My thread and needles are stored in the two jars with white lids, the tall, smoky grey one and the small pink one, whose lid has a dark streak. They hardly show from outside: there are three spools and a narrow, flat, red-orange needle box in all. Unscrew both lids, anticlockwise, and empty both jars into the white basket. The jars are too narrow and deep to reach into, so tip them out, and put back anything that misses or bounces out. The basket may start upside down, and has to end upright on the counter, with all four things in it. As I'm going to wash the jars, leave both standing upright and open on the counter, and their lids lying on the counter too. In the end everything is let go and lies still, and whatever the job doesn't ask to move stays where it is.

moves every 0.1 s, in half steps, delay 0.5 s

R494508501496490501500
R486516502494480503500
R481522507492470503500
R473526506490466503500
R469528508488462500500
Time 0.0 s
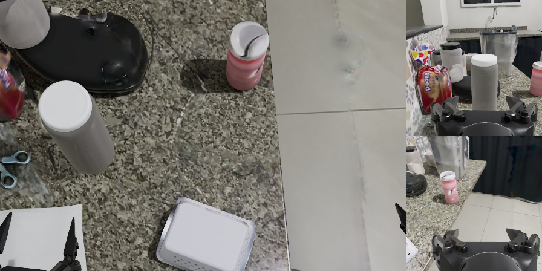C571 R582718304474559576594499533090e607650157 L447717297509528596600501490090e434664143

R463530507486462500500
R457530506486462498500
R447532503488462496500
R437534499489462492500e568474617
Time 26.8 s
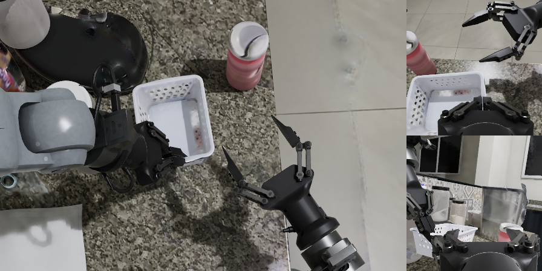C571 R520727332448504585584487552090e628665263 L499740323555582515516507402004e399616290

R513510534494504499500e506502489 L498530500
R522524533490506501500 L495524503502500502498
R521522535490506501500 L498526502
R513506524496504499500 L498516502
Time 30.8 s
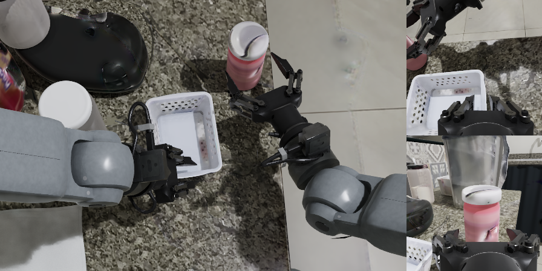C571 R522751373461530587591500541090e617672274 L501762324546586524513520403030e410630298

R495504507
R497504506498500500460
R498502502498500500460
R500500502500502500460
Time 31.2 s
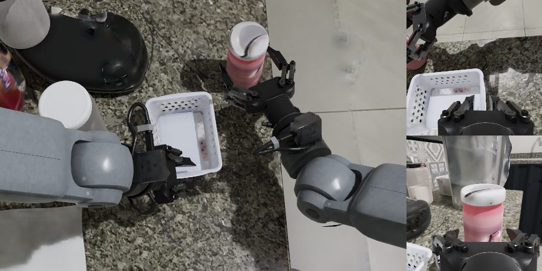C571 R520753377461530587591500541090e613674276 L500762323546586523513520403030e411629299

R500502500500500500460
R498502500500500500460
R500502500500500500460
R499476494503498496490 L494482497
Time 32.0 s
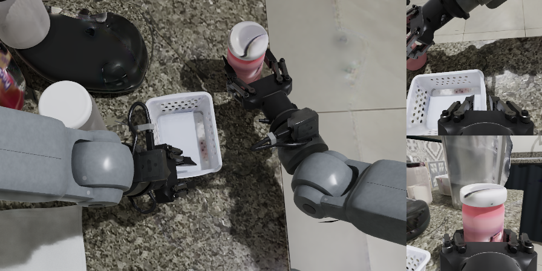C571 R519753379461530587591500541064e612674277 L501762323546586524513520403030e411628299

R498506471512492488490 L490458497504500501540
R500506468521492481490 L488444502508500499540
R495514461522490475490 L491430519516500498540
R487510462522488475490 L492434525522500499530
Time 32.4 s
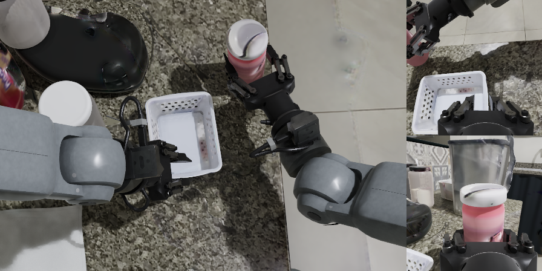C571 R519746376461526588590489543064e615671277 L498753323546586524513520403030e408622297

R482496469521488477490 L499440524525498497518e471486476
R482494471521490477490 L501446520523498497508e475494478
R479486475523490477490 L508450515523500497500
R477484477521488479490 L508452517525500497500
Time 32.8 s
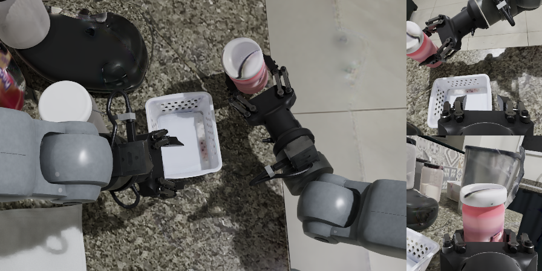C571 R519746370459520589584472546064e615672276 L496743324546584528514525404065e403615293

R486488486512492488490 L505474505512500500500
R485482490514494486490 L505476505512498500500
R480472485521492479490 L509464511520498499500
R472468482523488477490 L515460508525500497500
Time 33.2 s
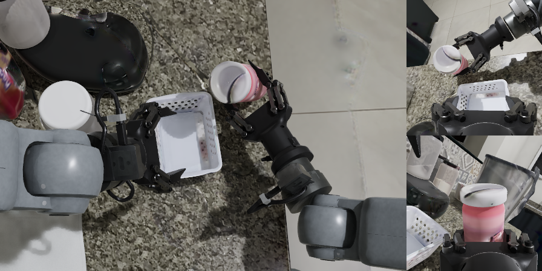C571 R516745363455513588574450545064e614673276 L495731330546578543515541410088e398611288

R468466481523488479490 L514464504525500497500
R481476491514494488490 L508480499512500498500
R490490497 L505496493e504496503
R496496499 Le504494503
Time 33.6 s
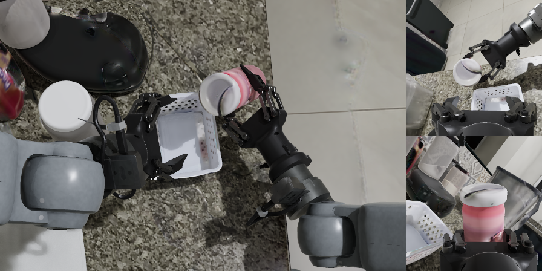C571 R513742360451509587563435542064e613673277 L496724333546571554516553417088e397611287

R498496500
R498496500
R498496500
hold
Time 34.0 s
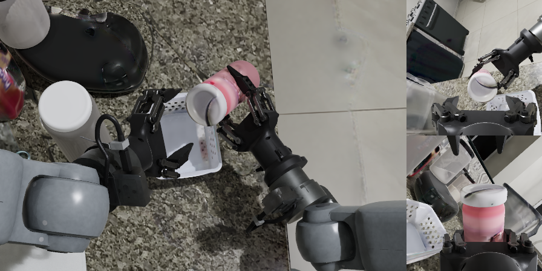C571 R509738358447505585552423537064e613671278 L498718334547563563518563424088e397612288

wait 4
L511510510
L524518519
L528524528
L526524530
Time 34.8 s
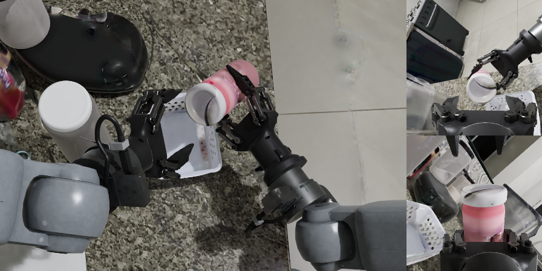C571 R509737358447505585552423537064e613671279 L498718334547563562518563424088e398612288

L519522525
L515516520e526504518
L510512516e522500513
L506510513
L503508510
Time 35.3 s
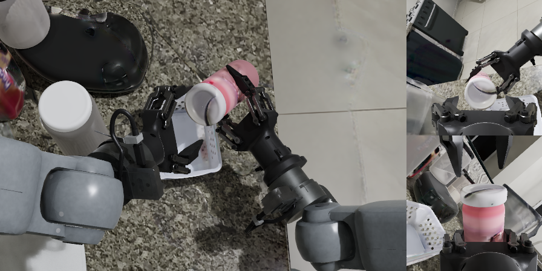C571 R509737358447505585552423537064e613671279 L502722337547563562517562424088e402614292

L505508507
L503504505500500500460
L502502502500500500460
L502502500500500500460
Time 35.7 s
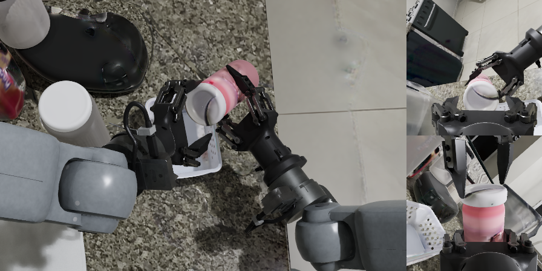C571 R509737358447505585552423537064e613671279 L505725341547563562517562424088e406616295

L502502500500500500460
L502500500500500500460
L502500500500500500460
L502500500480474473490
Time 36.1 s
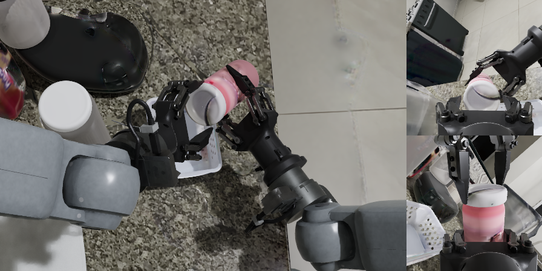C571 R509737358447505585552423537064e613671279 L505726342547563562517563424072e408616296

L500500500459448448490
L500500500452438437490
L500500500452436437490
L500500498452436437490
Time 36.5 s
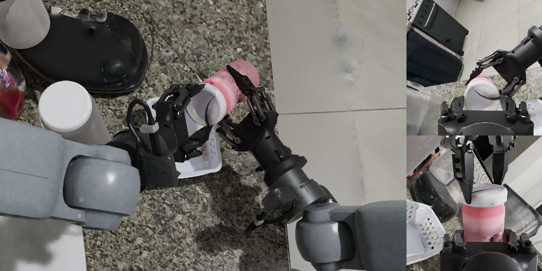C571 R509737358447505585552423537064e613671279 L506726342547563562517563424066e407618295

L500500498454438437490
L502500498454440439490
L502502498452438439490e483532479
L501500496473464464490e498496498
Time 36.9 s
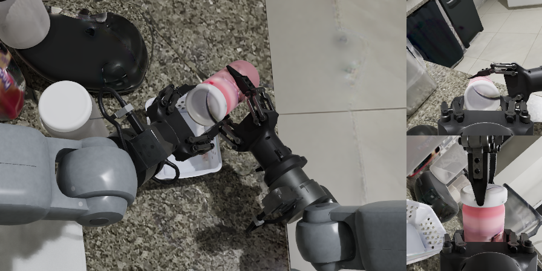C571 R509738358447505585552423537064e613671279 L506726342547563562562526426066e398628290

L501498496495494491490
L497496492
L494492487e501470506
L489484480e496462501
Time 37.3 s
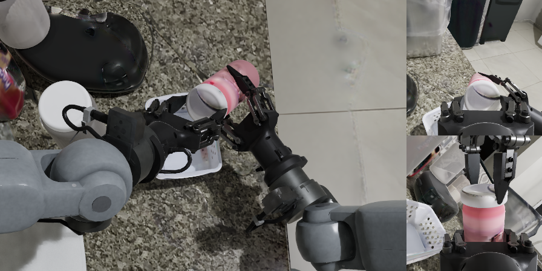C571 R509738358447505585552423537064e613671279 L506726342547563562588470464066e391639283

R504504501 L488480474
R496504512507496495490 L478484456495502503490
R489504521516490490490 L468490443493504507490
R482504530522486485490 L464512440490504511490
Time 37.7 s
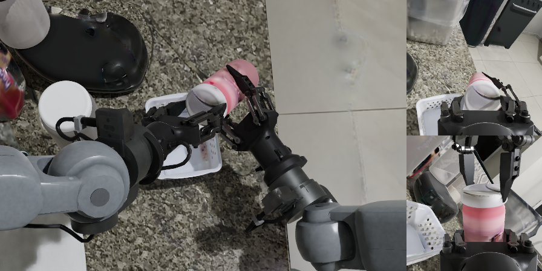C571 R508737357447504585552423537064e613671279 L505726342547563562588459475066e390638283

R479506533527482484490 L470530441488506514490e493480493
R477506533527482484490 L473544446488508516490e501484504
R481506534527484482490 L475548450488508516490
R480504527529482482490 L474552452486506516490
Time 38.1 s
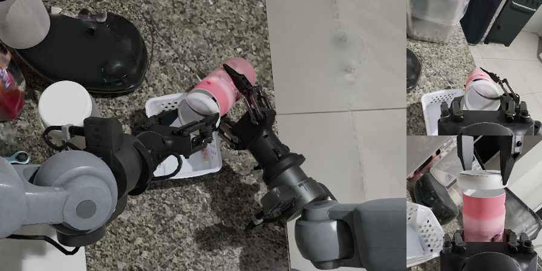C571 R507737359445502583550421535064e612671280 L501723336547565560588460475066e388633281

R482502526529482482490 L474552454485506518490
R487502522527482482490 L472552458485508518490
R488498516529482482490 L469550459485508518490
R492500511529486482490 L466544467485506520490
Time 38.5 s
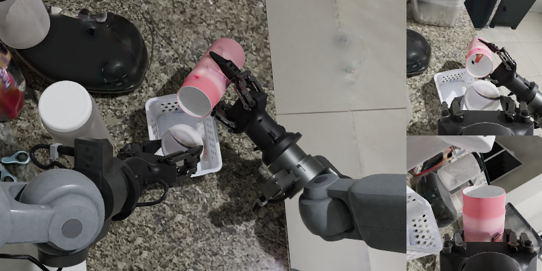C571 R502737364434494575537411526064e607672284 L495729325542574553591467474066e386630279

R493502507529488482490 L468540471485508520490
R496504501529492482490 L466534481487508518490
R500502500529498482490 L462532485487506518490
R501504494527500484490 L461534488485506518490
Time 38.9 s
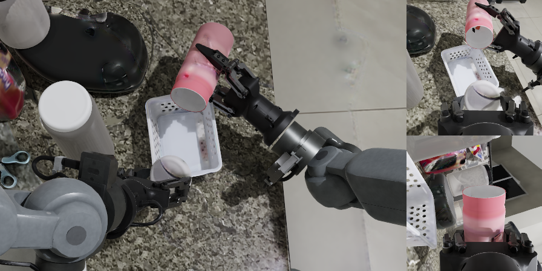C571 R498736368424489564524403511064e601672288 L490739316535583543593475472066e388629281

R501504492526500486490 L463538491485508518490
R501504492524502485490 L466544495490506517490
R501504490522502487490 L473546494492504513490
R501504492513502492490 L483532494493502507490
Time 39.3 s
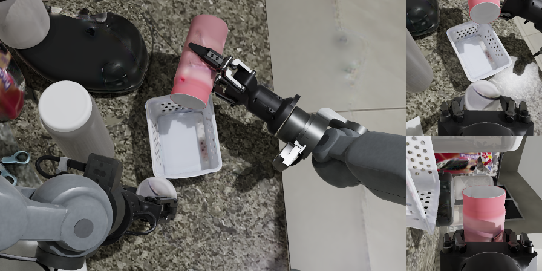C571 R496736369418486555511401491064e597672291 L484747309525592531594485469066e391629284

R501504492515502492490 L488528496495502505490
R499502490520502489490 L492528499
R499504490513502492490 L493524495
R501504490513502492490 L492520497498500502490
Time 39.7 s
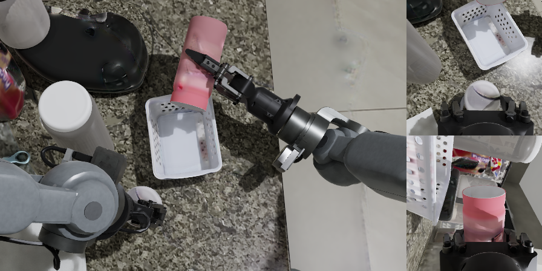C571 R496736367416485553501404473064e596672292 L478755307516596522594493465066e395629288

R502502488518502490490 L496520499e516500512
R501502490513502492490 L494516499e516496512
R501500490513502492490 L494512499
R501498490518502490490 L496510501
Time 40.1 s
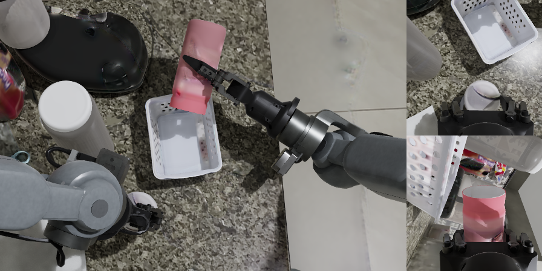C571 R495735366416484552494408462064e595672292 L476761307513597519593495465066e397631290

R503500492516502490490 L498510500
R503500490513502492490 L496510497
R503498490515504492490e513502492 L498510500
R503500490516504490490e514502490 L498508500e515494510
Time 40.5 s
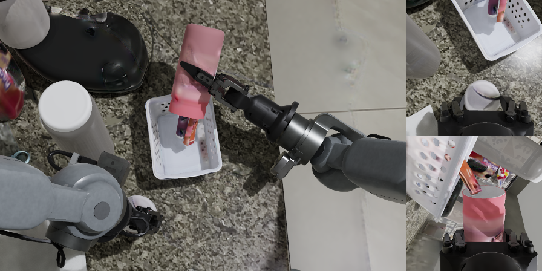C571 R495735364416483551489413452064e595672292 L475764306513598518593495464066e399632291

R507500495507504495490 L498504500e513490510
R508502499 L496502499
R506502501 L496502499
R506502503 L496502499
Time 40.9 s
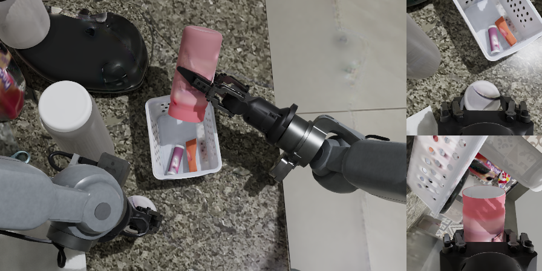C571 R494734362415482550483420442064e596671292 L475766306513597518593495465066e400632292

R506502503 L496502499
R506502503 L496502499
R504502501
hold
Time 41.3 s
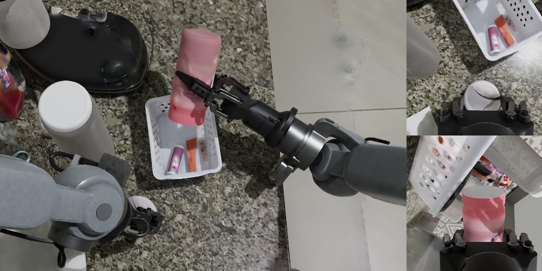C571 R494734361416482550480423439064e597672291 L475767307513597518593495464066e402631293

hold
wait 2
R503488505491498505490 L498500498500500502524
R507476509481498509490 L498500498500500502524
R510470516474500514490 L498500500500500502521
